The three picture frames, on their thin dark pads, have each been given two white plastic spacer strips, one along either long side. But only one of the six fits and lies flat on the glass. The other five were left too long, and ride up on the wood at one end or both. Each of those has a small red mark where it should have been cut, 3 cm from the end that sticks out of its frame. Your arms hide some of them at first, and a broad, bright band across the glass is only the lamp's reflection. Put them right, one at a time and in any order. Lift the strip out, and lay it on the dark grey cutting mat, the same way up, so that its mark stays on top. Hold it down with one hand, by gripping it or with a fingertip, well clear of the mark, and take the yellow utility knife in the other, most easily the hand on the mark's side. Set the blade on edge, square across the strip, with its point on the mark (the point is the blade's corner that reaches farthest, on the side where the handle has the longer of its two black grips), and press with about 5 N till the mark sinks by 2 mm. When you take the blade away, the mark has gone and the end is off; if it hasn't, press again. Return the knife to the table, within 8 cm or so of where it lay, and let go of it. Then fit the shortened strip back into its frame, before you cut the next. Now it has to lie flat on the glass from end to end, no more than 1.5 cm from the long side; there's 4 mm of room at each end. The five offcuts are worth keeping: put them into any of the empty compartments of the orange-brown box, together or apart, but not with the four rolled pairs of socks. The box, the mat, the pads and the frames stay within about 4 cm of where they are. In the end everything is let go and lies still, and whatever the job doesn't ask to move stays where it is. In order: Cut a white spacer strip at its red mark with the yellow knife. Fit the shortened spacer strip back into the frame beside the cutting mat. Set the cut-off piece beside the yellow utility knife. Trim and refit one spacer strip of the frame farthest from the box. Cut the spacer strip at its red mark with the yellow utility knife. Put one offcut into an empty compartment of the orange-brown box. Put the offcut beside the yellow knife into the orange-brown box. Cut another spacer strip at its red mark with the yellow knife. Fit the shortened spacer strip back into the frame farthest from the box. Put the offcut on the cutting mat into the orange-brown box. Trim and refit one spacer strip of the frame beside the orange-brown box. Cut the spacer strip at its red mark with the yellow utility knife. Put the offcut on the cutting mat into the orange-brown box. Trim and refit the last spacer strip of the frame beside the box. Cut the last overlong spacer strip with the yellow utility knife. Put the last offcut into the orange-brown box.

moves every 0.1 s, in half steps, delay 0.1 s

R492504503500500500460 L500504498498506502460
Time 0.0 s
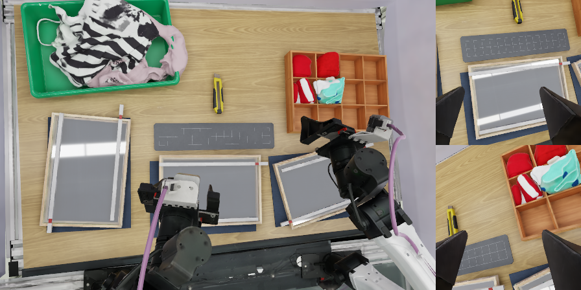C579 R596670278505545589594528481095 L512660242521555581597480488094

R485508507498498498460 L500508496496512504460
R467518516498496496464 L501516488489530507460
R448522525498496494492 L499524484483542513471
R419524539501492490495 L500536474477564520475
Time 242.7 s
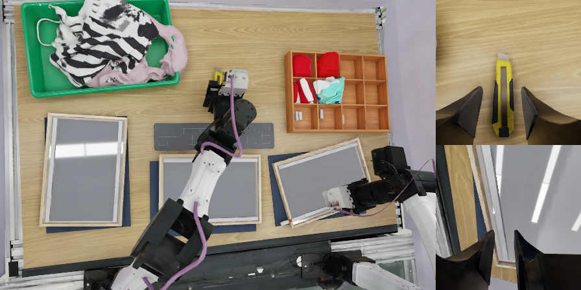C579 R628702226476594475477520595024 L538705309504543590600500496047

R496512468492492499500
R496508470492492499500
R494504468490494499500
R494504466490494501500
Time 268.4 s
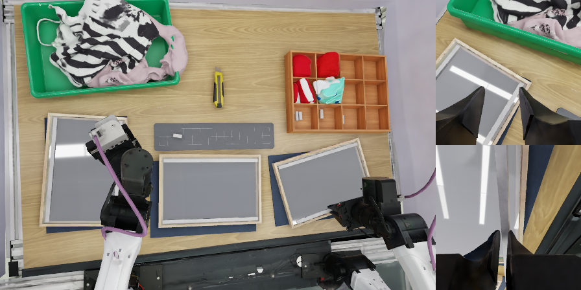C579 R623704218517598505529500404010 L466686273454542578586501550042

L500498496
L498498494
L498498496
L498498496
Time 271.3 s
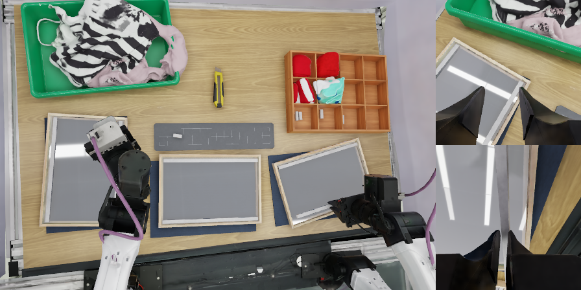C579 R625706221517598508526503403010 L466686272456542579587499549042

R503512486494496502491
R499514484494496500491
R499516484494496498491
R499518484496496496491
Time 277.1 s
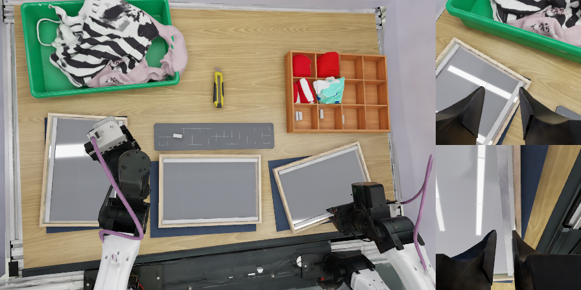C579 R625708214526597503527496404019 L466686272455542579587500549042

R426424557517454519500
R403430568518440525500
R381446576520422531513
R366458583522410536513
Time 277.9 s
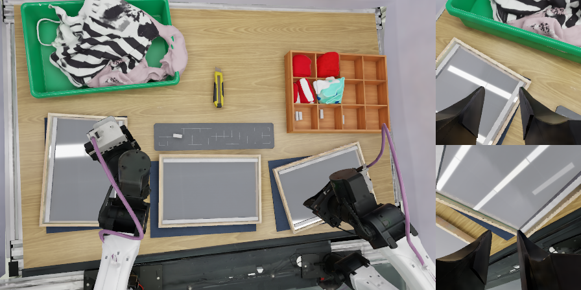C579 R601698223503599514581506442032 L466686272455542579587500549042

R332464617549396545500
R328462619553394546500
R326458616559394548500
R328454615561392548500
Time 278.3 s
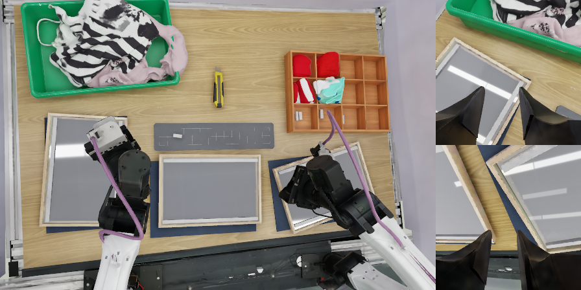C579 R582699232482597518597521487032 L466686272455542579587500549042

R330450613565392551500
R330446611569392551500
R326444608573392553500
R322440606575392553500
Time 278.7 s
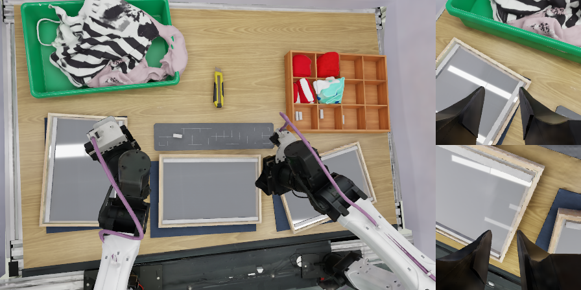C579 R565701242460590518587532537032 L466686272455542579587500549042

R316438608578392555500
R312436609580392558500
R310438605580396560500
R311438601580400560500
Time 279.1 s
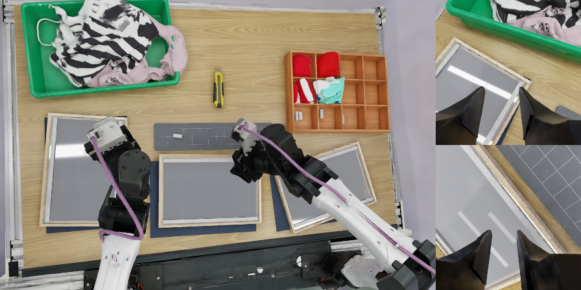C579 R545702253440579512555530578032 L466686272455542579587500549042

R317440594574414557500
R326442586568424555500
R348446576557442550500
R367452567545454543500
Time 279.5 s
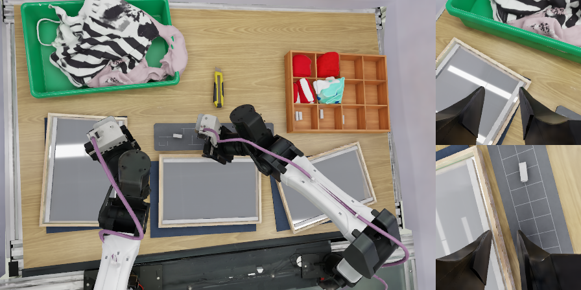C579 R524705263426567503518515597032 L466686272455542579587500549042

R398456553535470539500
R417456544528478534500
R440454530522484530500
R446446528522486530500
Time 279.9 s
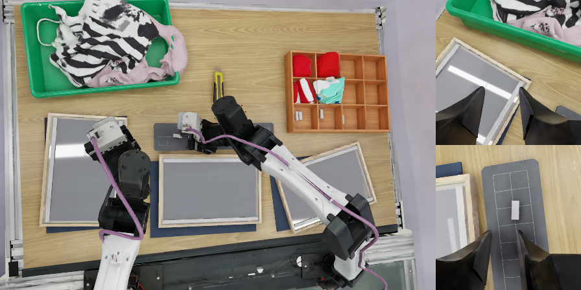C579 R514710268423563499506508599032 L466686272455542579587500549042

R450438527520488529500
R452436527520490529500
R452436525520490529500
R452436527520490529500
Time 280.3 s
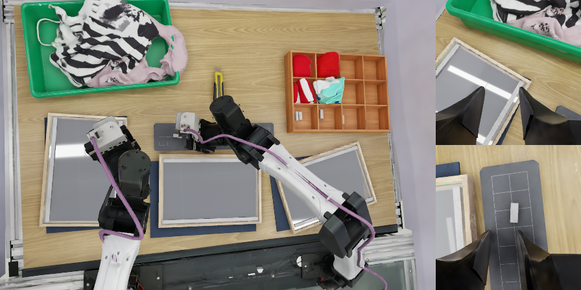C579 R513711268423563499505508600032 L466686272455542579587500549042

R454436525520490529500
R454438525518490529500
R456440525518490527500
R464448524516492523500
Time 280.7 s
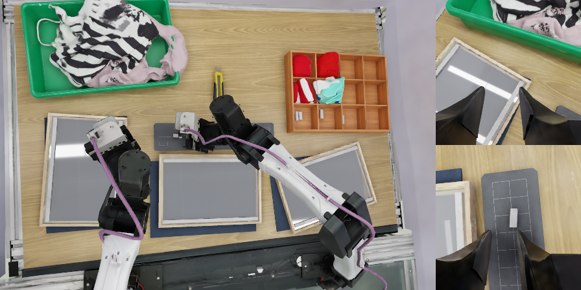C579 R511708269420560499503506600032 L466686272455542579587500549042

R475464516513496517500
R487484511507498509500
R496494506
hold
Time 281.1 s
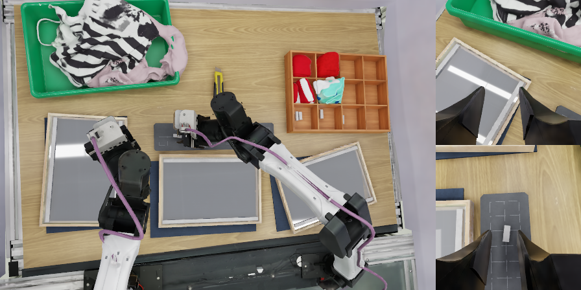C579 R507703271415553499499500600032 L466686272455542579587500549042

hold
R502504502
R504504500
R502504500
R504504500
R504504500
R502504500
R504504500
R504504500
R502504500
R502504500
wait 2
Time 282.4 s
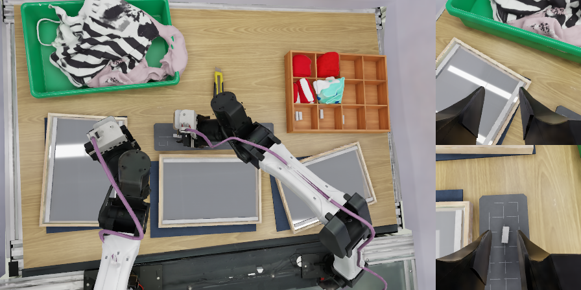C579 R507702272415552500499499600032 L466686272455542579587500549042

R502514498498508500500
R502524498498514500500
R502524496498512500500
R498516498500512502500
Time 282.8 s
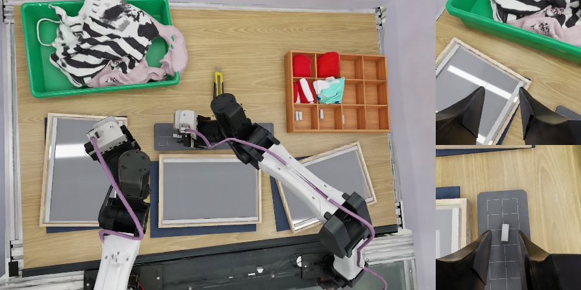C579 R508706271416554502502500600032 L466686272455542579587500549042

R494500504504512506500
R494502506504512506500
R496502504502510506500
R494496506504508506500
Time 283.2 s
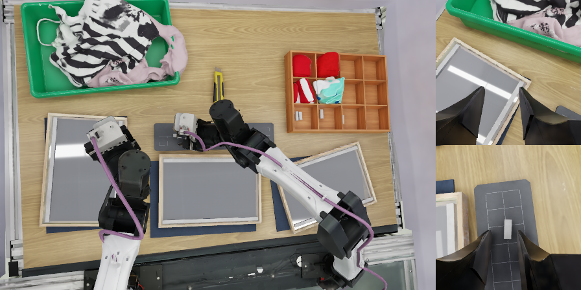C579 R509710270417555505506501600032 L466686272455542579587500549042

R492498505504506506500
R494500502502504506500
R494498500
hold
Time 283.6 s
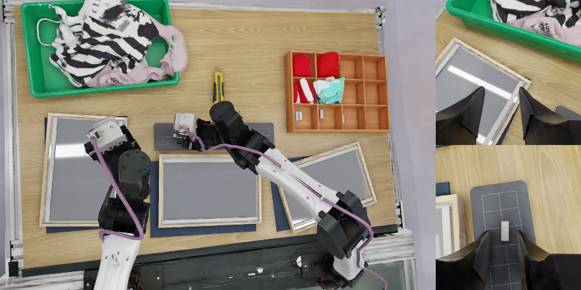C579 R508711271416554508509499600032 L466686272455542579587500549042

hold
hold
hold
hold
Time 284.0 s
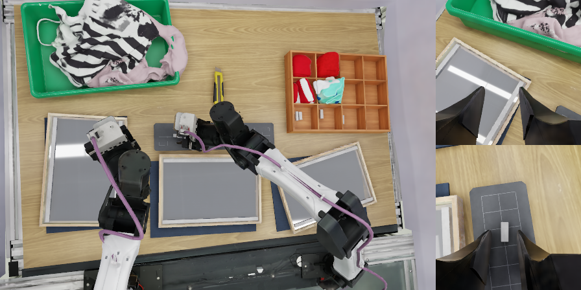C579 R508711271416553508509499600032 L466686272455542579587500549042

hold
hold
hold
hold
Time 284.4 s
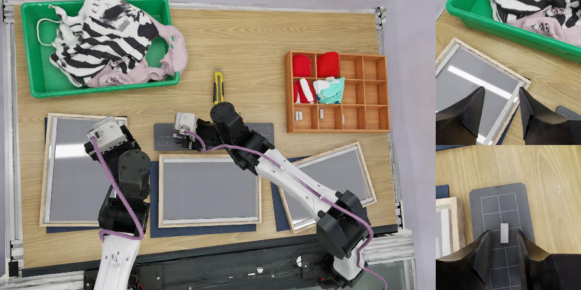C579 R508711272415552509510499600032 L466686272455542579587500549042

R502500498500500498469
R502500498500500498469
R502500496498500498479
R502500498498500498493
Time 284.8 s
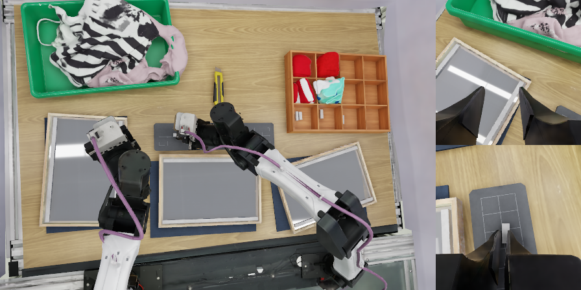C579 R507711272415552509510499600008 L466686272455542579587500549042

R502500498498500498493
R502500496498500498493
hold
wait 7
R502492500
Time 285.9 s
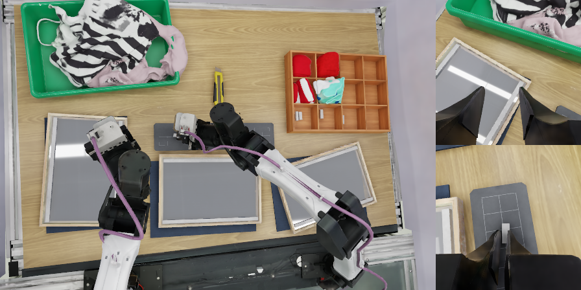C579 R508711271415553509510500600008 L466686272455542579587500549042

R500486502
R506472502
R510456505502502500493
R533440512502510500493
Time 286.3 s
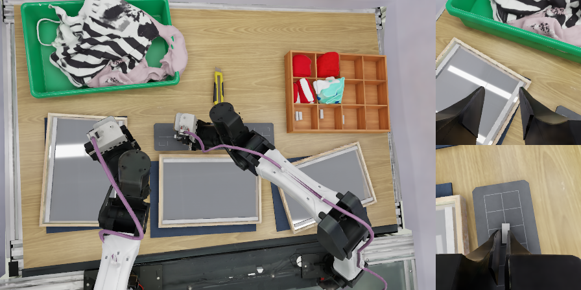C579 R509711270417555507510502600009 L466686272455542579587500549042

R551426522506518500493
R586422534508532499493
R611426546510542497493
R642442558508554495493
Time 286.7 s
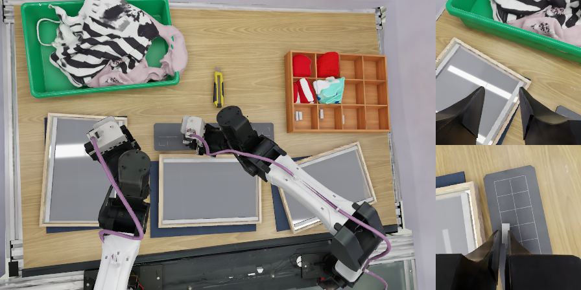C579 R516705266421560510515504599009 L466686272455542579587500549042

R660456569507564490493
R666466567505568488493
R664468565505568488493
R664470561503566490493
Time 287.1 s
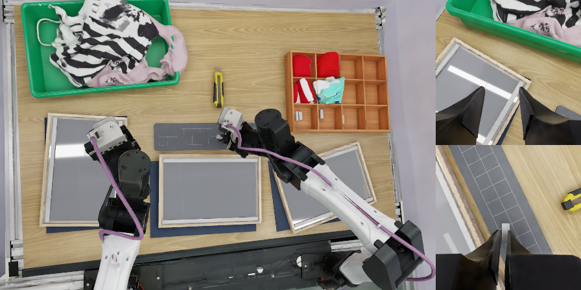C579 R540701271432567529542503591009 L466686272455542579587500549042

R668470560503564490493
R672472558501566490493
R673474554499566490492
R673476548495566490493
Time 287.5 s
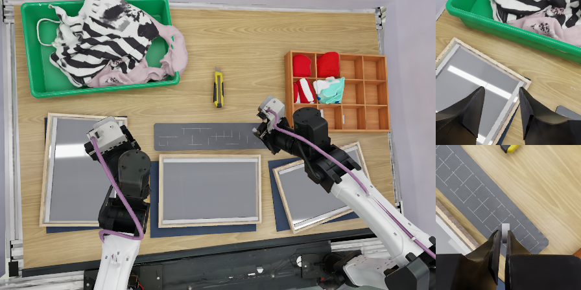C579 R565698276449574545567502574009 L466686272455542579587500549042

R673478546493566489493
R676482542493566491493
R676480542493564491493
R673472546494562494493
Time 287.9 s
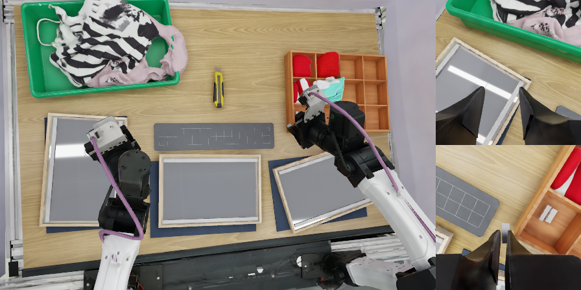C579 R591697279469581550587502550009 L466686272455542579587500549042

R671464550496560494493
R671460552498554496493
R671470548498550496493
R661492543496542496492
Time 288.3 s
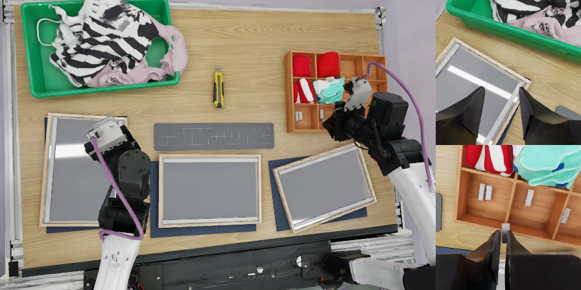C579 R616692283487585552597502523009 L466686272455542579587500549042

R650512540494534496493
R620536538496522498492
R599548541500514496493
R569564541504504496493
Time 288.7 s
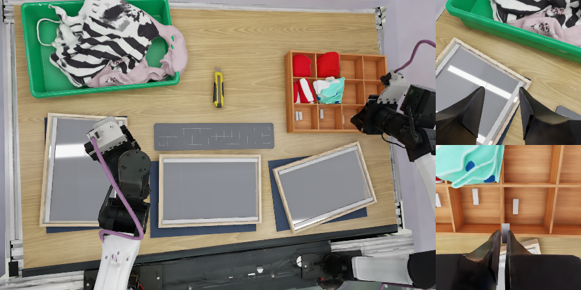C579 R637694285497588548600502504009 L466686272455542579587500549042

R549574545510500497493
R533570548514498497493
R527568546516498497493
R525552544516498497493
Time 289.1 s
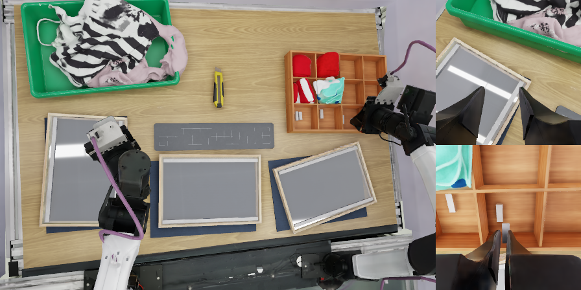C579 R641704286498590544600501502009 L466686272455542579587500549042

R525536542516500497493
R525522540516500497517
R524514536514500497517
R524514532512500497515
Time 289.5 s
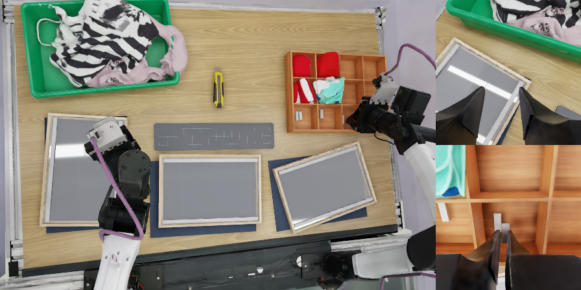C579 R641708287498589546600501503016 L466686272455542579587500549042

R522516528512500497500
R522516528512500497500
R522516528510500497500
R520512525510500499500
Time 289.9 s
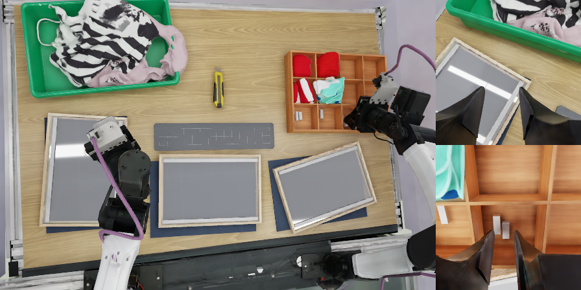C579 R642708288498588547600501503025 L466686272455542579587500549042

R516506523510500499500
R509496521510500499500
R501492514508500499500
R498494506
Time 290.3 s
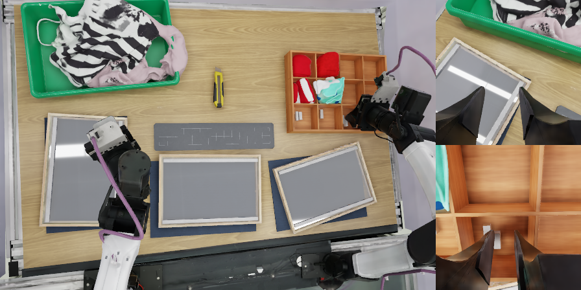C579 R645710291499587550600500503025 L466686272455542579587500549042

R496498500
R496498498
R496498498
R496498498
R496498498
R498498498
R500498496
R500498496
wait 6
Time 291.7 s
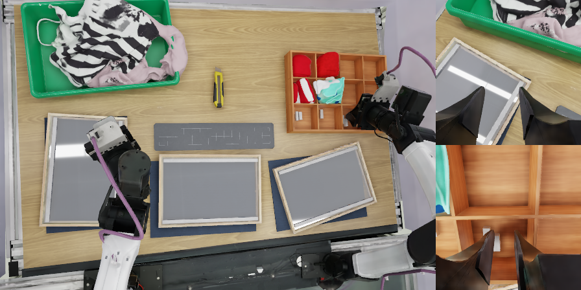C579 R645710291499586551600500503025 L466686272455542579587500549042

hold
R500496500
R500496502
R502496502
R502496502
R502496502
R500496502
R500496502
R500496502
R502490502 L500500500500500500506
R502484500 L500500500500500500506
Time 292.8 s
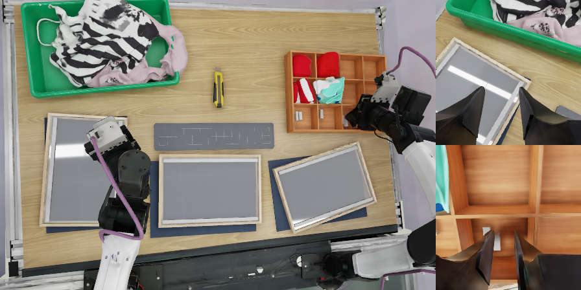C579 R645710291499587550600500503025 L466686272455542579587500549042

R500468500 L500500500500500500505
R500452500
R500428498
R502410500
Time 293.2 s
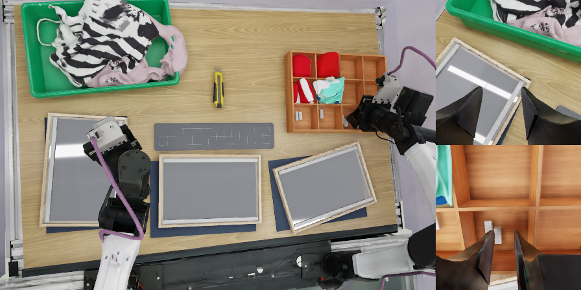C579 R644708289499587549600500503025 L466686272455542579587500549047

R501398492
R497394482
R496404466
R493414457
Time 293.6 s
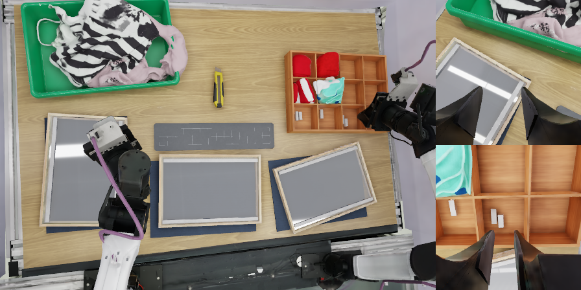C579 R644693288499586552600499503025 L466686272455542579587500549047

R493432453496498502524
R493444455496498502524
R496460468496498502518
R498472478
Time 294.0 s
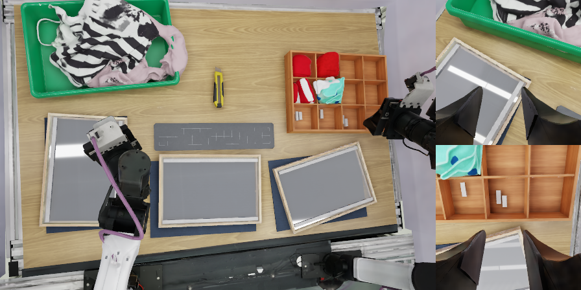C579 R643682281499586551600499503048 L466686272455542579587500549047

R501482490
R502488498
R502490504
R503490508
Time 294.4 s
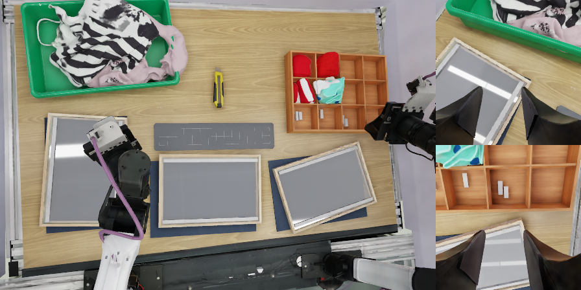C579 R642681278499587549600500503048 L466686272455542579587500549047

R503488508
R503488508
R503490508
R504492506
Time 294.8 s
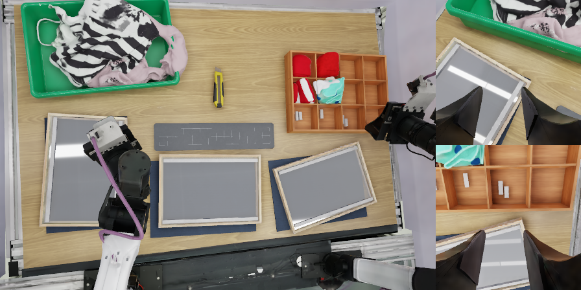C579 R642680279499587549600500503048 L466686272455542579587500549047

R504498504
hold
hold
R500504500
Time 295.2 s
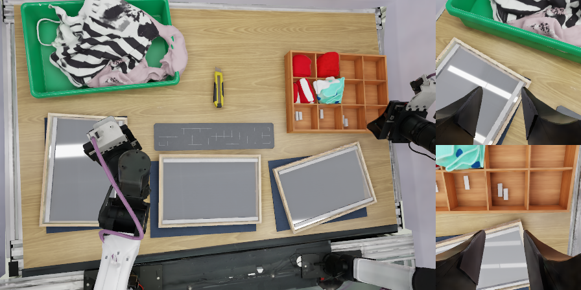C579 R643679279498586551600500503048 L466686272455542579587500549047

R500504500
R500504500
hold
hold
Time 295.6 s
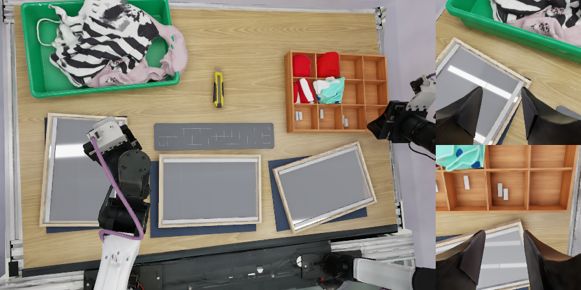C579 R643679279498586551600500503048 L466686272455542579587500549047

hold
hold
hold
hold
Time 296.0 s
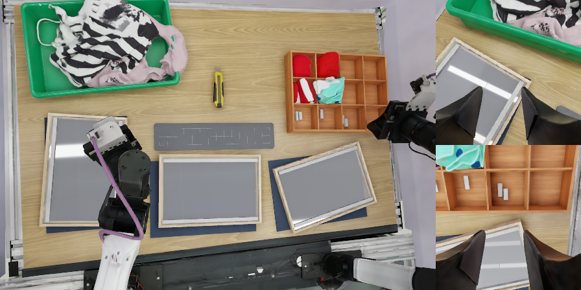C579 R643679279498586551600500503048 L466686272455542579587500549047

hold
hold
hold
hold
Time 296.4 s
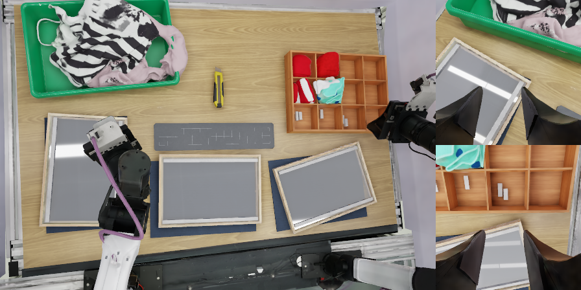C579 R643679279498586551600500503048 L466686272455542579587500549047

hold
hold
hold
hold
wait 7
done
